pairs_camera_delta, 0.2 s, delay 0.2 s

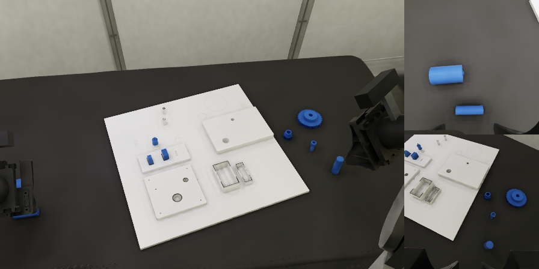R 303 44 741, -49 10 87, 72 -52 46, 31. L -370 153 746, -7 13 99, 99 -12 8, 70. Camera 711, -1 -66 -75

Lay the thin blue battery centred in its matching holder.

R: position x=+0 y=+0 z=+0 rotation rx=+0.1 ry=+0.1 rz=-0.1 grip=-1 | L: position x=-1 y=+2 z=+12 rotation rx=+0.2 ry=-0.2 rz=+0.0 grip=+1
